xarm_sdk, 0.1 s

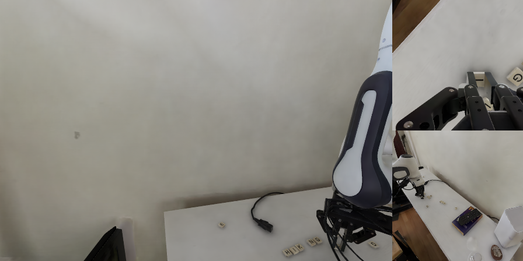R 384 7 14, 0 0 -100, 80 60 0, 17. Camera 129 547 494, 89 -34 -29, -36 -93 0
arm.set_servo_cartesian([384.0, 7.1, 14.4, -179.8, -0.1, 127.0])
arm.set_gripper_position(168)

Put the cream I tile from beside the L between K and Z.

arm.set_servo_cartesian([394.2, 29.9, 46.2, -179.8, -0.1, 119.6])
arm.set_gripper_position(3)
